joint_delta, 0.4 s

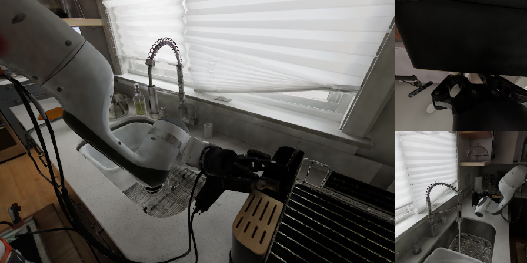R joints -24 16 2 -125 -118 93 144, 493 -456 220, 3 -97 25, 100 2 -3, 45. Camera 207 -498 479, 64 57 -52, 66 -76 -2

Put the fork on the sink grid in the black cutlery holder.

R526389514416530573419501
